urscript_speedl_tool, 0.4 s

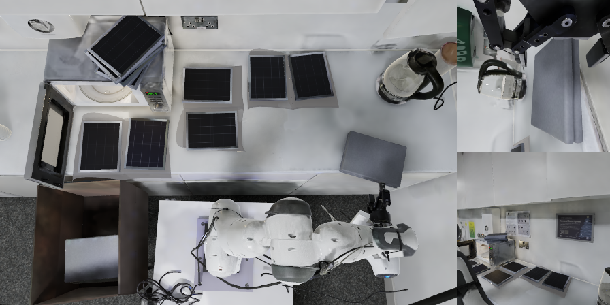R 596 1312 197, 16 38 91, -6 92 -38, 88. Camera 1410, 2 97 25, 100 -2 0

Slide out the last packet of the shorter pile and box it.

speedl(in_tool([-0.005, 0.098, 0.055, 0.60, 0.19, 0.03]), a=5)
rq_move(0)
